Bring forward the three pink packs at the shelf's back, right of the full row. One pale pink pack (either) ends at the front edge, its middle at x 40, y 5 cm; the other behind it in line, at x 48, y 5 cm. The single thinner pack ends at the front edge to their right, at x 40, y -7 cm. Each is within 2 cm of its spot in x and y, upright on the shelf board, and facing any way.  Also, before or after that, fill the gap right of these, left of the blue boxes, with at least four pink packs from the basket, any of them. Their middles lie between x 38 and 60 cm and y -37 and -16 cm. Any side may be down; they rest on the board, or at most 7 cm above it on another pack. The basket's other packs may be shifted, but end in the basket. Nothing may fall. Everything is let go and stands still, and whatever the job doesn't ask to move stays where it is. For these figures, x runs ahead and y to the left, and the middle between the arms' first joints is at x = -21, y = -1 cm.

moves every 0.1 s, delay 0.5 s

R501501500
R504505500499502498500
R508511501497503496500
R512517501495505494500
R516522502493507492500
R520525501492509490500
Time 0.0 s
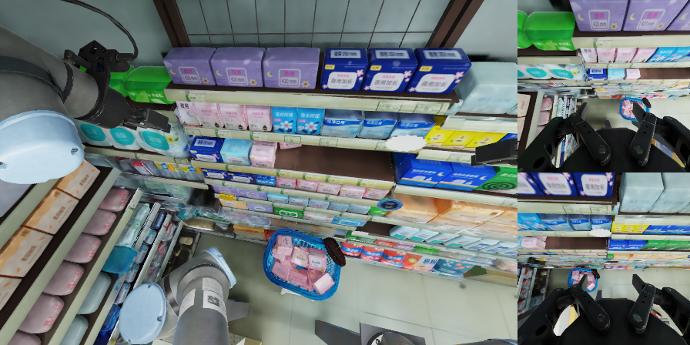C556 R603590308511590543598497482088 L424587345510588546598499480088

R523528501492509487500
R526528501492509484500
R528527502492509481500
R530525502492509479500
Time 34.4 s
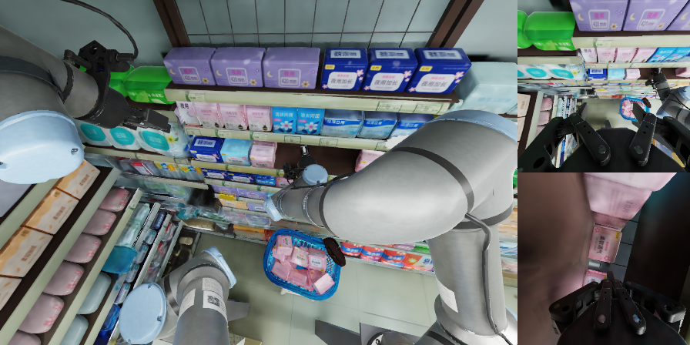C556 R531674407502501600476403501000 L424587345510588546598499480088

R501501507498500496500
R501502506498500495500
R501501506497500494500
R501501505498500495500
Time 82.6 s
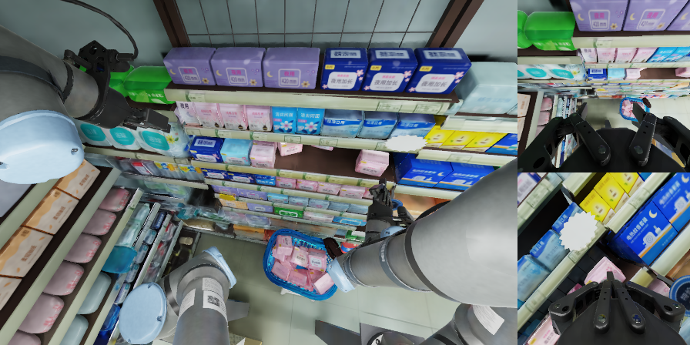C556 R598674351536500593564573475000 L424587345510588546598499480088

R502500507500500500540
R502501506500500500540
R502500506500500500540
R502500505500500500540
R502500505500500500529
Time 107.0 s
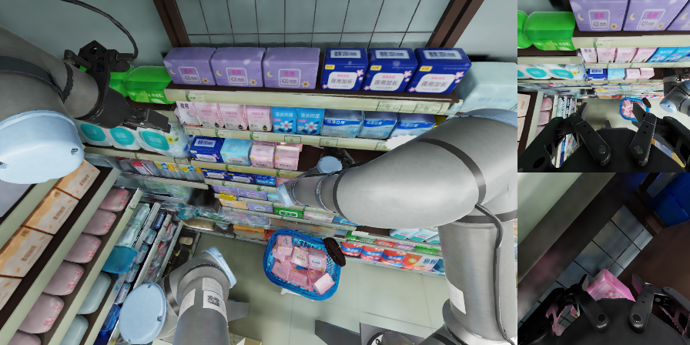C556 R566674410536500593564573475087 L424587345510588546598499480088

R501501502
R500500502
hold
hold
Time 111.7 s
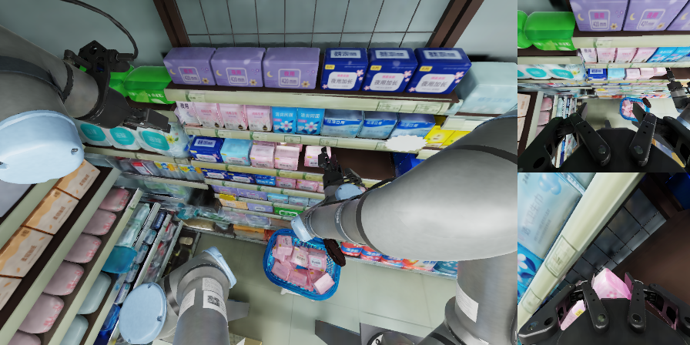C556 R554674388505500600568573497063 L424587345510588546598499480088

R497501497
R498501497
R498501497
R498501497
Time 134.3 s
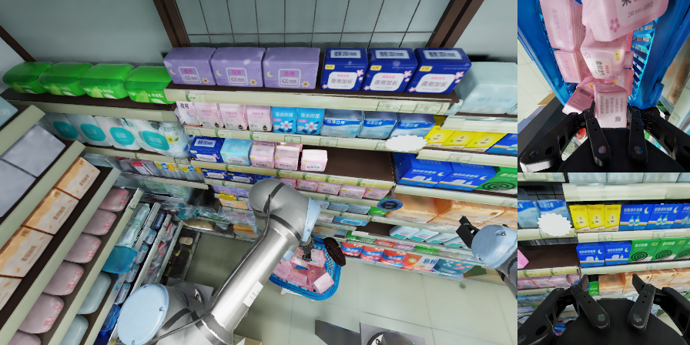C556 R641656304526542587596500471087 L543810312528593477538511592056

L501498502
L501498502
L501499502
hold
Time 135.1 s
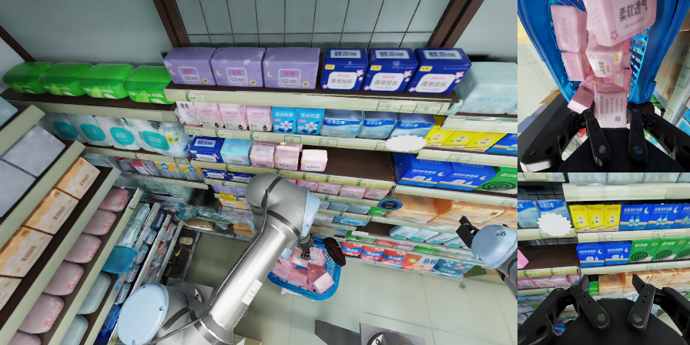C556 R641656304526542587596500471087 L541804313529593477538511592055

L505491507505505500490
L511481515511510500490
L518470522517516500490
L523459528522521500490
L529447532526526501490
L534435534529528502490
L538422534532530503490
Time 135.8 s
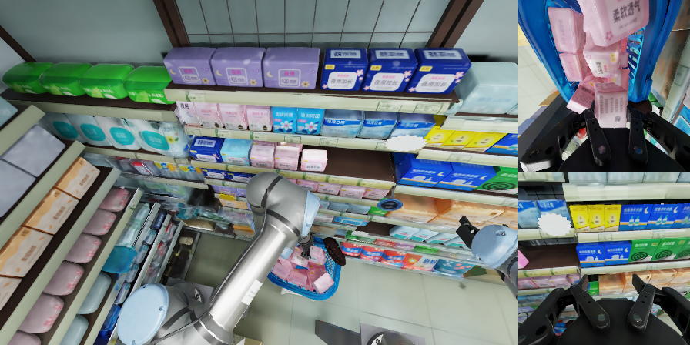C556 R641656304526542587596500471087 L542802315528594479541508591055

L540411532534530504490
L541400527535530506490
L540391521536529507490
L537384514536527508490
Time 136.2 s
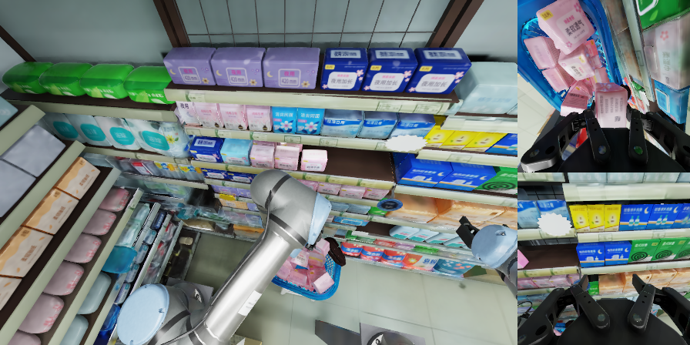C556 R641656304526542587596500471087 L551786325525597499565484575055

L533380507535524508490
L527380499534521509490
L521384493532518509490
L514391488529514509490
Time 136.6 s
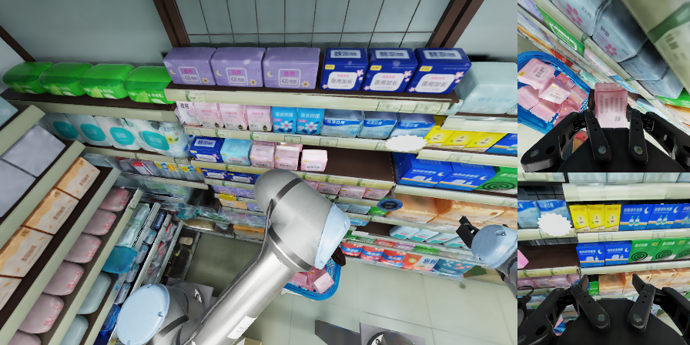C556 R641656304526542587596500471087 L566753337525592531588465533054

L508401486525511507490
L502413484521508506490
L499429485517506505490
L498447487513503504490
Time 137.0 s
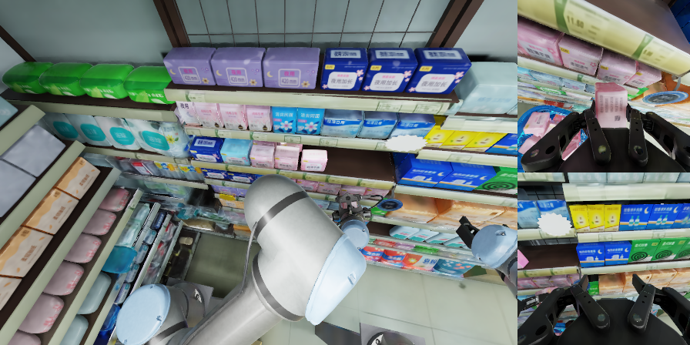C556 R641656304526542587596500471087 L577709339530574561595470490054

L498469492508502503490
L499487496504501501490
L500497498
hold
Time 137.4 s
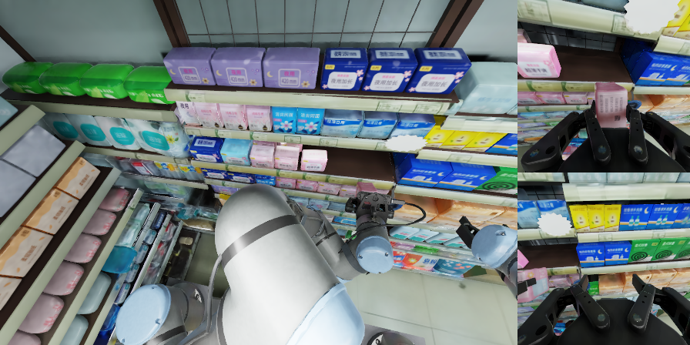C556 R641656304526542587596500471087 L580674335534555576594485469054

hold
hold
hold
hold
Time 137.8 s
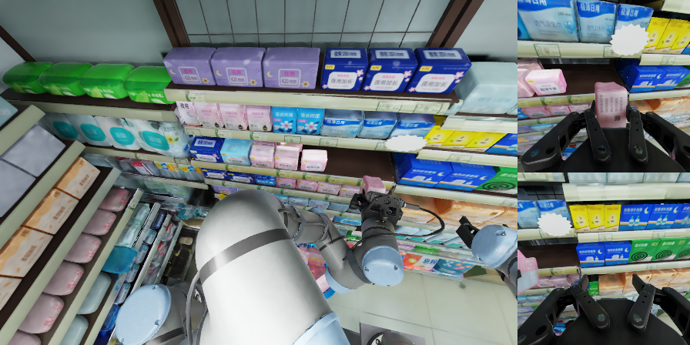C556 R641656304526542587596500471087 L579663332534548581594491466054

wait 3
L504499504501500500490
L516498515506501498490
L530498529512502496490
L537500541518503495490
L536505546521502495490
L528510545523500495490
L516516540523498495490
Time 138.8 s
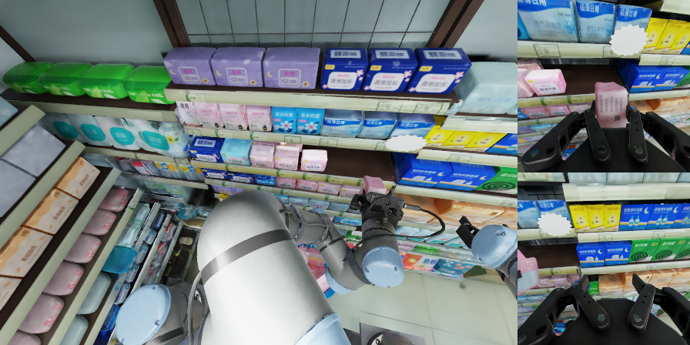C556 R641656304526542587596500471087 L579663332534548581594491466054

L505519532521497496490
L498519523517497497490
L496513513511497498490
L496506506505498499490
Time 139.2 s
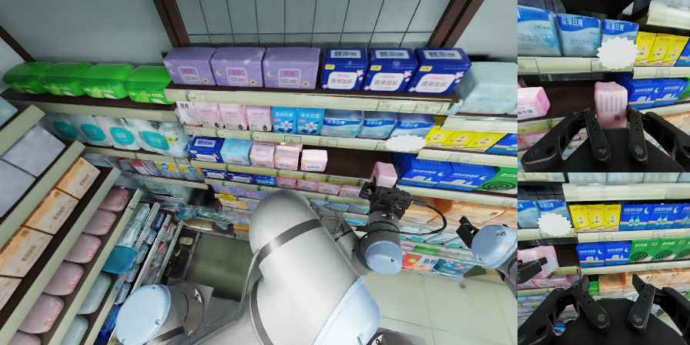C556 R641656304526542587596500471087 L593664346539526588592494461054

L498501502
hold
hold
hold
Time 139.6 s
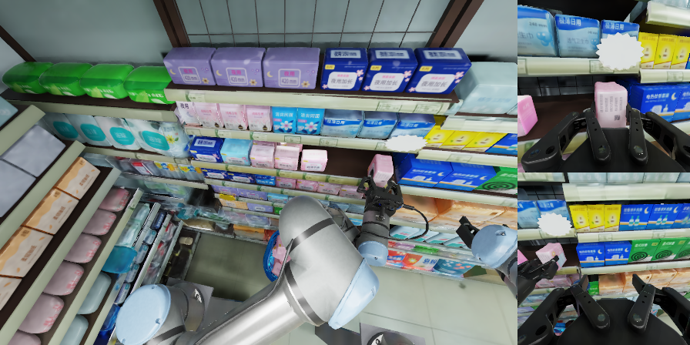C556 R641656304526542587596500471087 L596670357537501593593498463054

hold
L501500507
L502501513
L504503517
L504504516
L504504515
L503504515
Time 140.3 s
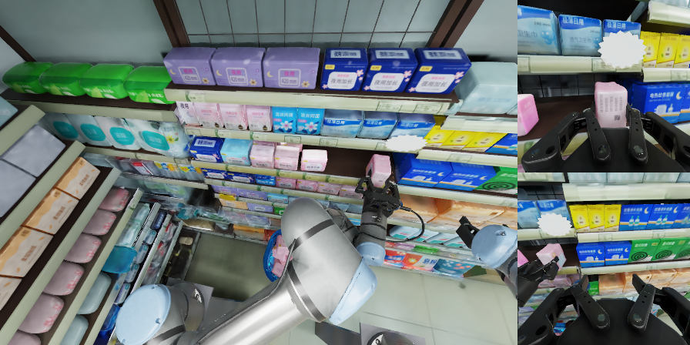C556 R641656304526542587596500471087 L595671358536498593593499464054

L503504515
L503503514
L503503513
L502503512
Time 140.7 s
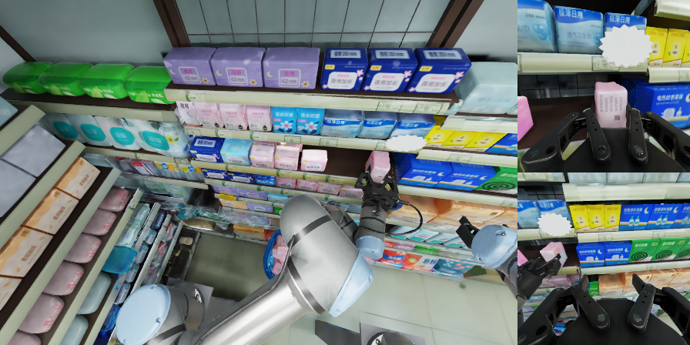C556 R641656304526542587596500471087 L596672363536498593593499464054

L502504511
L502503509
L502503508
L502503508
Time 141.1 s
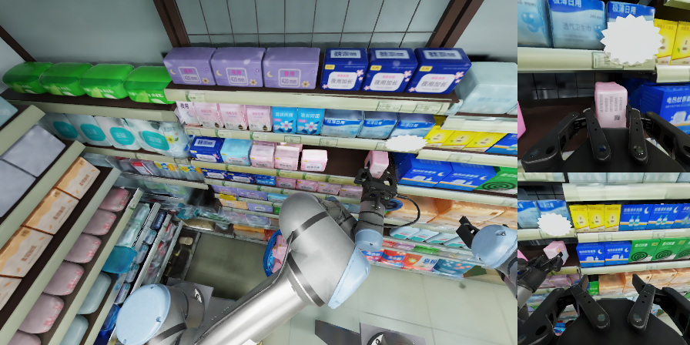C556 R641656304526542587596500471087 L597672369536498593593499464054

L502503508
L502503507
L501502506
L501502505
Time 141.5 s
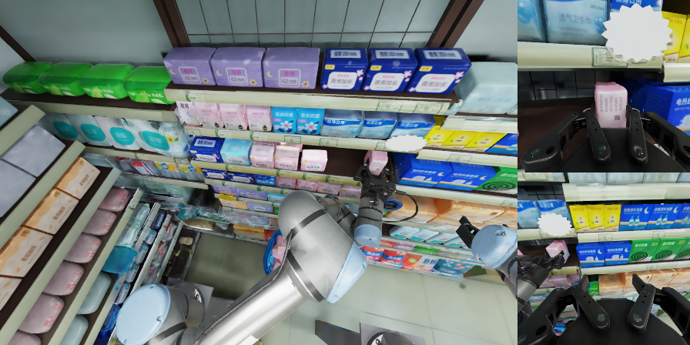C556 R641656304526542587596500471087 L598673372536498593593499464054

L501502504
L502502504
L501502504
L501502504
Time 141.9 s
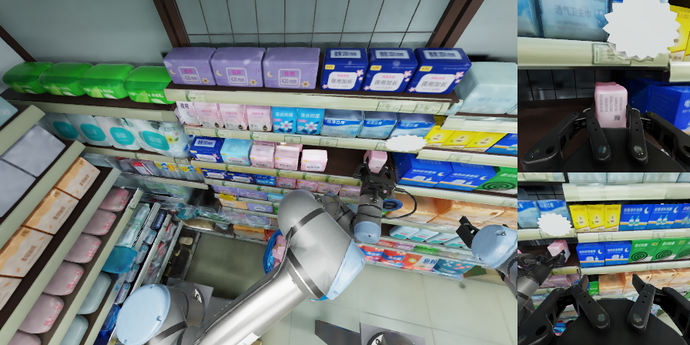C556 R641656304526542587596500471087 L598674375536498593593499464054

L501502503
L501501503
L501501503
L501501503
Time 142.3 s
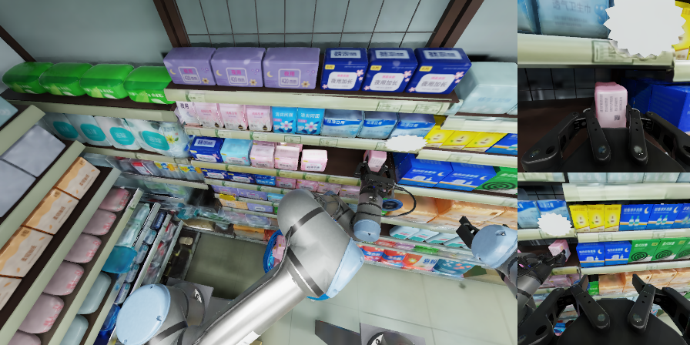C556 R641656304526542587596500471087 L599674377536498593593499464054

L501502502
L501502502
L501502503
L501501503
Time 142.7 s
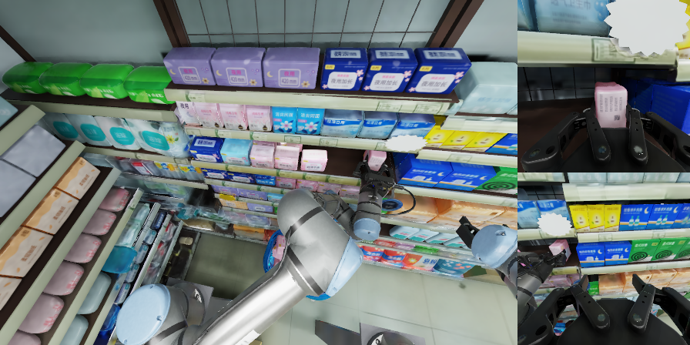C556 R641656304526542587596500471087 L599675378536498593593499464054

L501501503
L501501503
L501502502
L500502501
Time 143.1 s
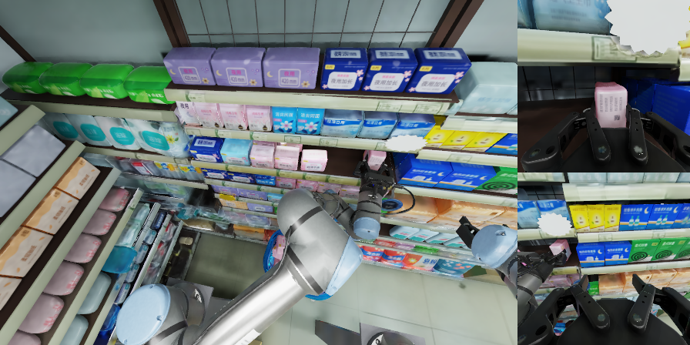C556 R641656304526542587596500471087 L599675379536498593593499464054

hold
hold
hold
L500500500500501500518
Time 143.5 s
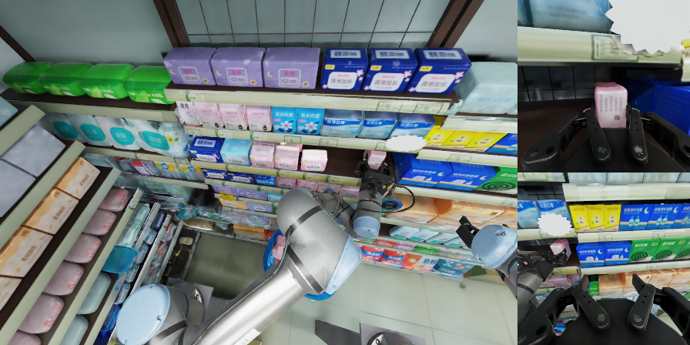C556 R641656304526542587596500471087 L599675380536498593593499464054

L500500500500501500518
L500500500500500500518
L500498500500500499513
hold
hold
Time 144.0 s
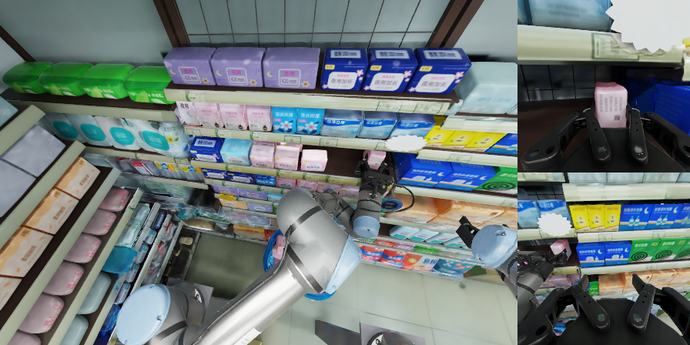C556 R641656304526542587596500471087 L599675380536498593593499464054

hold
hold
hold
hold
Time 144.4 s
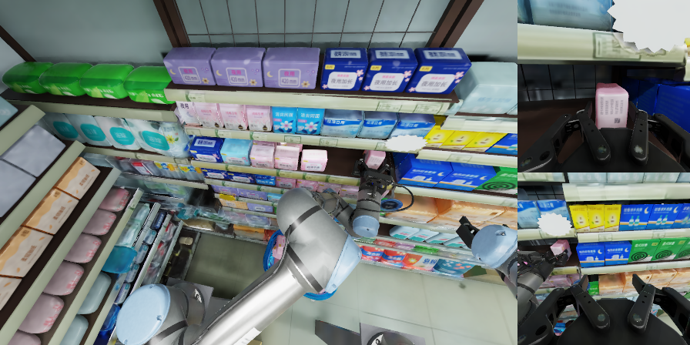C556 R641656304526542587596500471087 L599676380536498593593498464071

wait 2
L499499496
L497498492
L496497489
L497497490
L497498491
L497498492
L497498492
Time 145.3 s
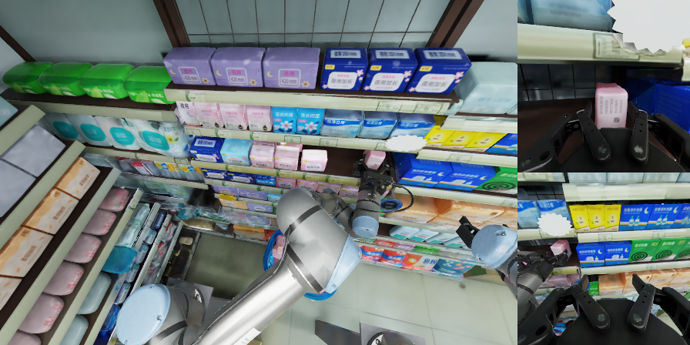C556 R641656304526542587596500471087 L599675379537498593593498463071

L498498493
L498499494
L498499495
L499499495
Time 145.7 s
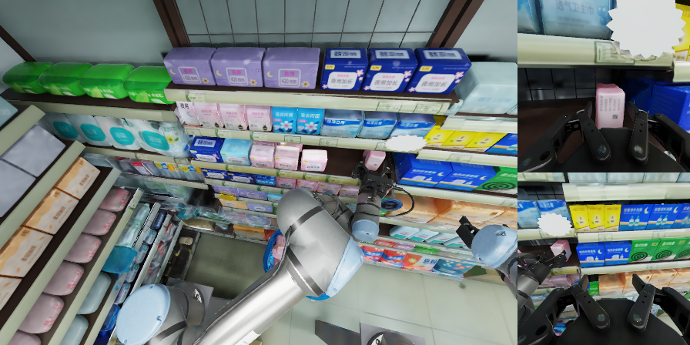C556 R641656304526542587596500471087 L598674376537498593593498463071

L499499495
L499499496
L498499496
L499499496
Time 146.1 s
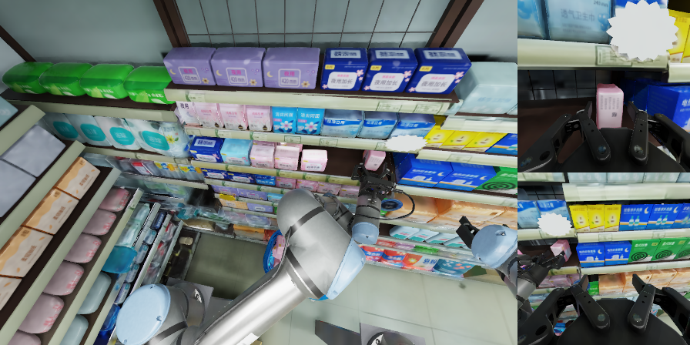C556 R641656304526542587596500471087 L597674374537498593593498463071

L499500496
L499500497
L499500497
L499499497
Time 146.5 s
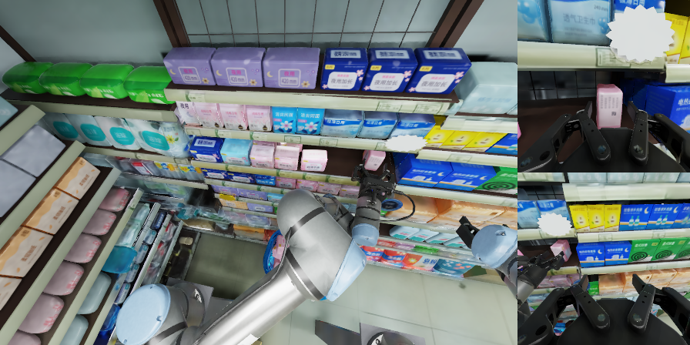C556 R641656304526542587596500471087 L596673372537498593593498463071

L499499497
L499499497
L499500497
L500500497
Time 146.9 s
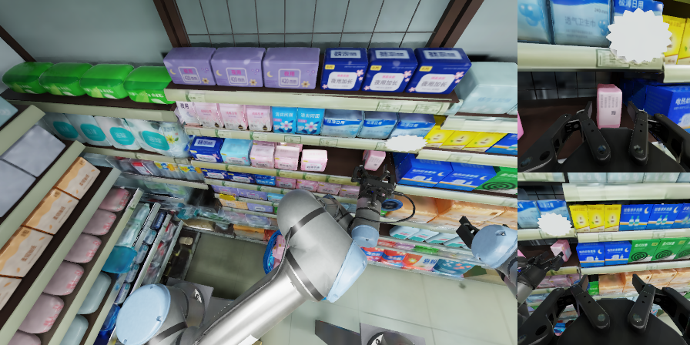C556 R641656304526542587596500471087 L596673371537498593593498463071

L499500497
L499499497
L499499498
hold
